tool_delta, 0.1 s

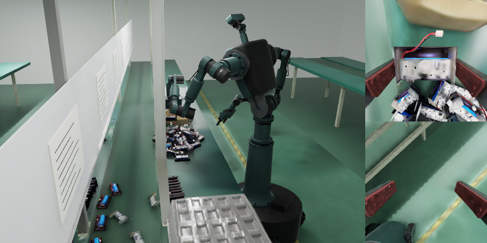R 316 922 2491, -42 86 30, 63 5 77, 86. L -83 716 2073, -1 97 26, 100 -1 6, 70. Base. Camera 822, 0 34 94, 100 0 0

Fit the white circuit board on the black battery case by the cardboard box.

R500500500 L504513502499500504459 B500500500
